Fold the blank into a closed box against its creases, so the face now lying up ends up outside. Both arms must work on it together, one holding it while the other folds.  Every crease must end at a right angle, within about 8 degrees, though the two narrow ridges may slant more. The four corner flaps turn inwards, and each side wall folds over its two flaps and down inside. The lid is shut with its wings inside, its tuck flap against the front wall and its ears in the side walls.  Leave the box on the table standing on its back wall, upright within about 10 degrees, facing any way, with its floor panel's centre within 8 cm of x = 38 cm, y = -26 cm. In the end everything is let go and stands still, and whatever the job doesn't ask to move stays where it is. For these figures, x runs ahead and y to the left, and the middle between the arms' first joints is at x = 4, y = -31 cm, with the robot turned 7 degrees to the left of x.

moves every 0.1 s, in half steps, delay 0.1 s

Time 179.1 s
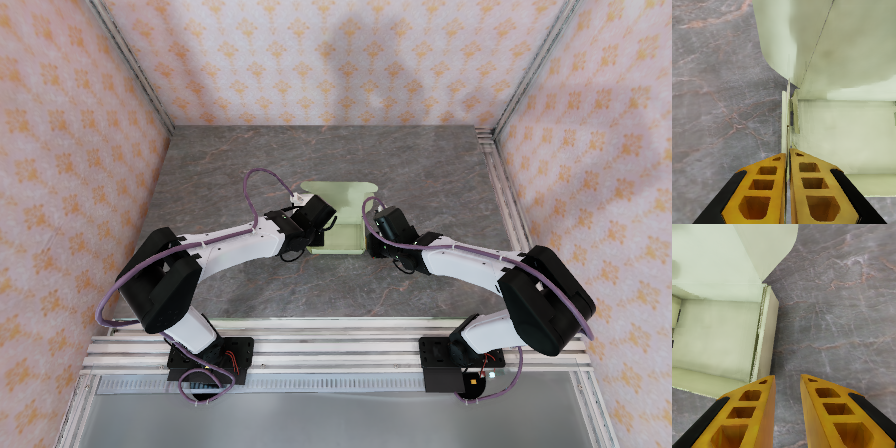C560 R529702353471580552595521522015 L479697357503584554600495502001

R480438517562388527500
R480438508565382527500
R480440500566380525500
R486452488563378525500
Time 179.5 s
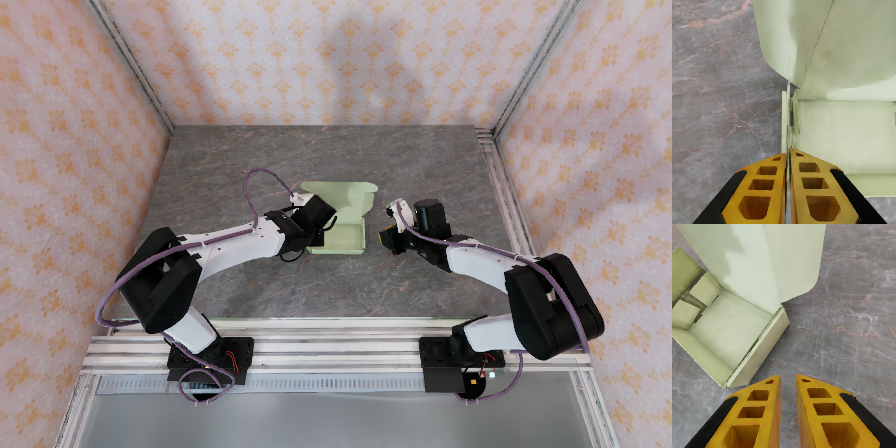C560 R534698359438564546570518569008 L479697357502584554600496502001

R488452484563378525500
R481450515555400531492
R478460535540420533492
R476476553523442536500
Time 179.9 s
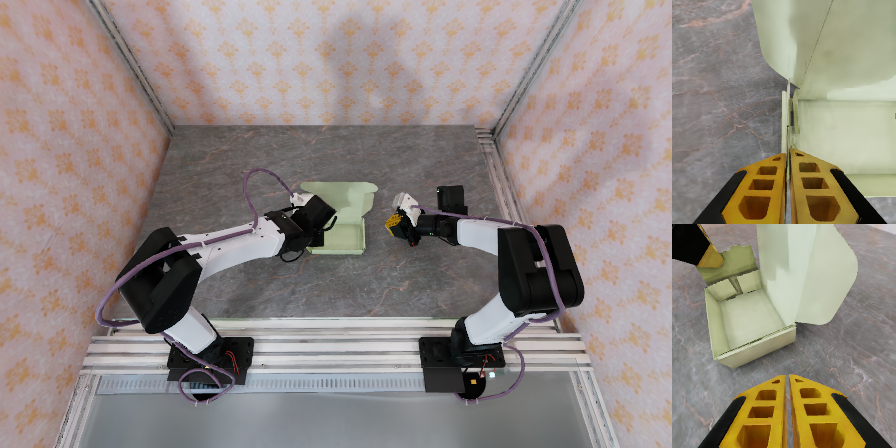C560 R535696365419551528534503594000 L479698357502584554600496502001

R482484568513458537500
R486484578506470538500
R488484583502476540500
R491482548498482532500
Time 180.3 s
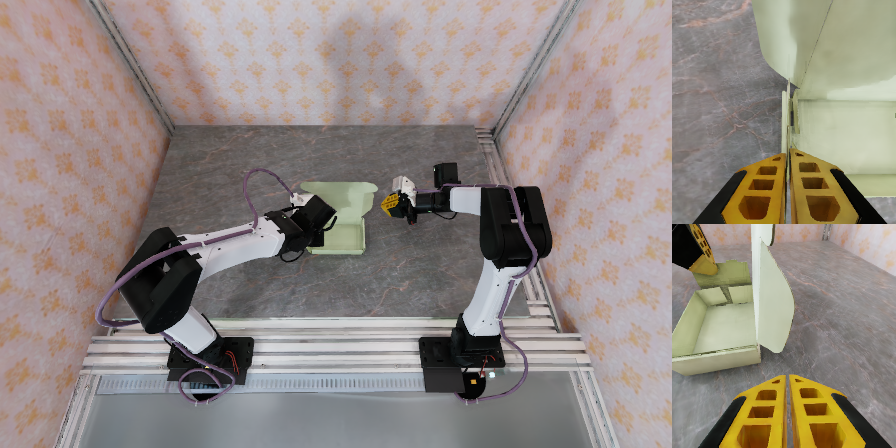C560 R533697382410539517516495599000 L479698357502584554600496502001

R493480510494486525500
R493478479491490520500
R493480479491492517500
R495480483491492514500
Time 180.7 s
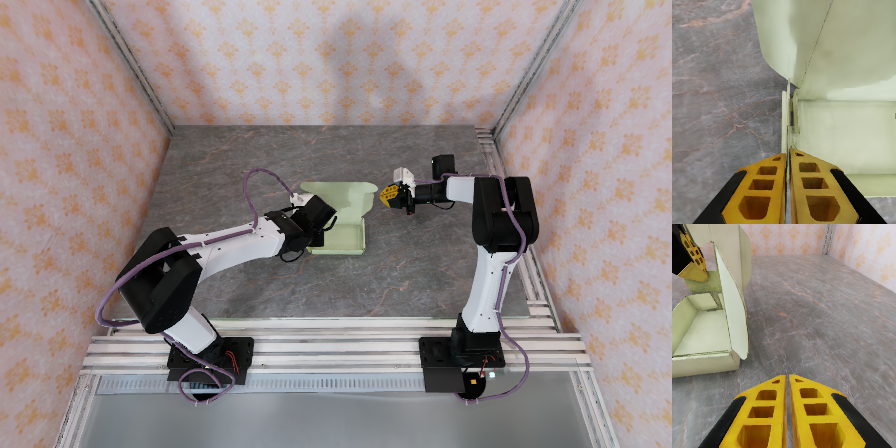C560 R533697387407533514512494599000 L479698357502584554600496502001

R496482484491494514500
R496484487493494513500
R497490491496496510500
R499494496497498506500
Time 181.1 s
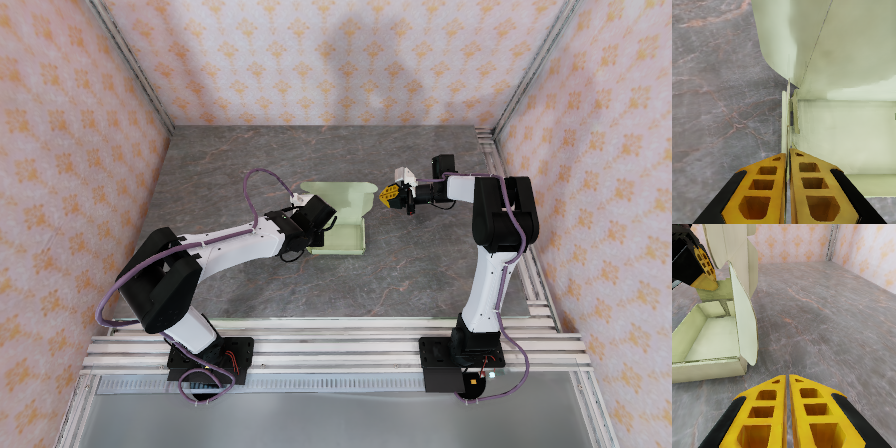C560 R532695386405530511510497599000 L479698357503584554600496502001

hold
hold
hold
R501504501
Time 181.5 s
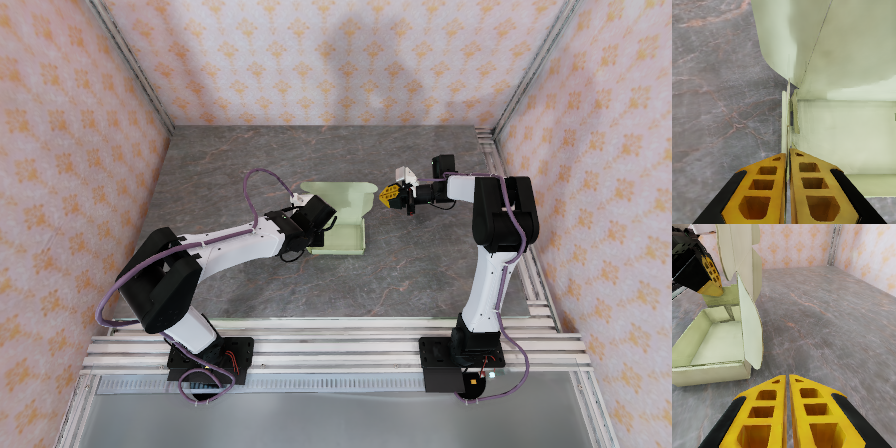C560 R532694385404528510509498600000 L479698357503584553600495502001

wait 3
R484502501
R467500501499500501500
R453500500
R443502499497500503500
R456502498
R476500504
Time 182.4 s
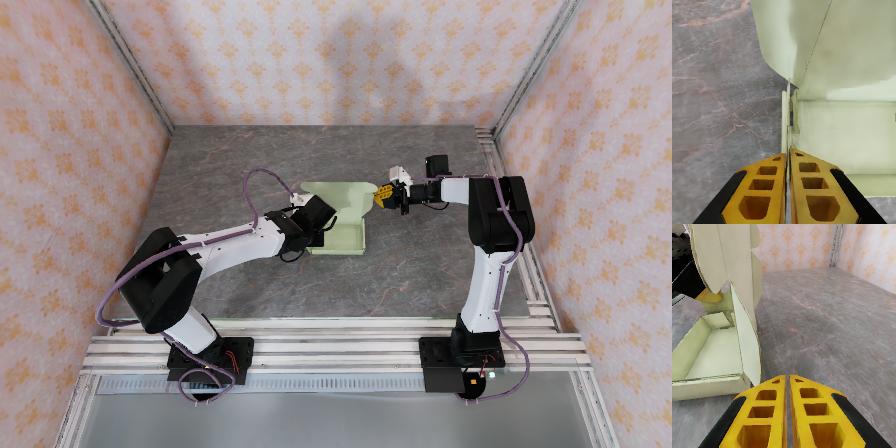C560 R526694385404526508508500600000 L479698357503584553600495502001

R496498484
R504496458
R504492444
R500470450509504497500
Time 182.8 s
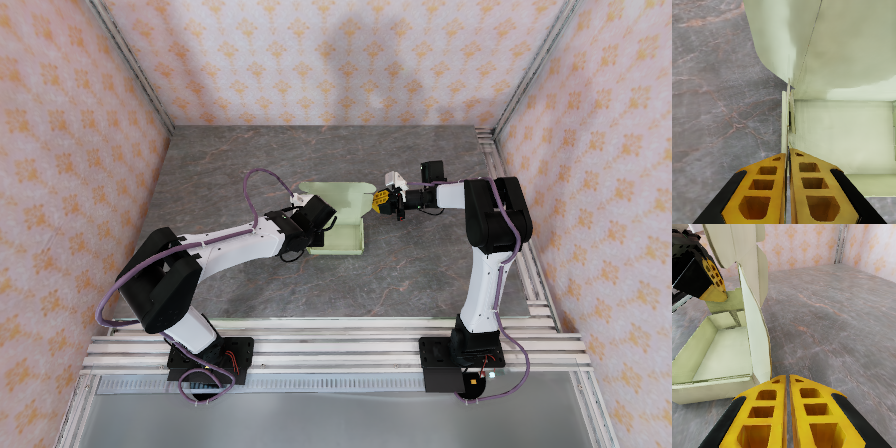C560 R525699378404526506508508599000 L479698357503584553600495502001

R498452463517504498500
R495452463517504498500
R488462470514504497500
R479472478513504496500
